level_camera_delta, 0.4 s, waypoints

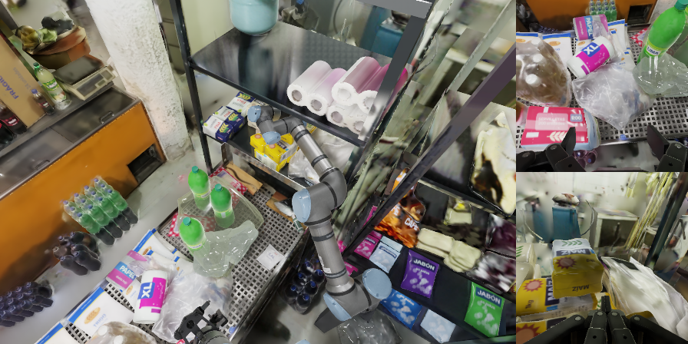R 218 966 1110, 77 39 50, 58 -11 -81, 0. L -174 923 98, -38 87 32, 66 1 76, 87. Camera 1341, 0 81 59, 100 0 0

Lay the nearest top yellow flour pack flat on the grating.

R493501494500498500499 L500500500500500500501
